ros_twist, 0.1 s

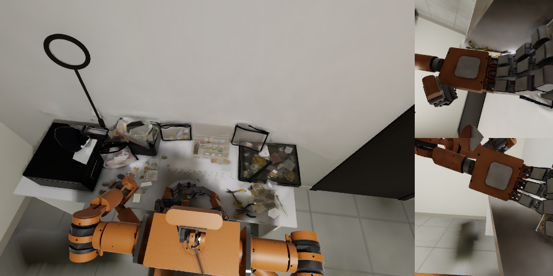R 201 43 121, -54 83 -13, -51 -20 84, 112, tips -128 -32 146, -221 -158 111, -197 -190 111, -169 -215 98. L 249 74 158, -18 -96 22, 46 -29 -84, 114, tips -132 42 141, -206 170 112, -182 201 110, -157 228 92. Camera -89 -36 1356, 53 4 -85, 10 -99 2

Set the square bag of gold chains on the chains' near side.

right_twist: {linear: {x: -0.011, y: -0.005, z: 0.002}, angular: {x: 0.00, y: 0.00, z: 0.00}}
right_gripper: {position: 0.112}
right_thumb: {thumb_x: 0.000, thumb_y: 0.000, thumb_z: 0.000}
right_index: {index_x: 0.000, index_y: 0.000, index_z: 0.000}
right_middle: {middle_x: 0.000, middle_y: 0.000, middle_z: 0.000}
right_ring: {ring_x: 0.000, ring_y: 0.000, ring_z: 0.000}
left_twist: {linear: {x: -0.013, y: -0.003, z: 0.006}, angular: {x: 0.00, y: 0.00, z: 0.00}}
left_gripper: {position: 0.114}
left_thumb: {thumb_x: 0.000, thumb_y: 0.000, thumb_z: 0.000}
left_index: {index_x: 0.000, index_y: 0.000, index_z: 0.000}
left_middle: {middle_x: 0.000, middle_y: 0.000, middle_z: 0.000}
left_ring: {ring_x: 0.000, ring_y: 0.000, ring_z: 0.000}
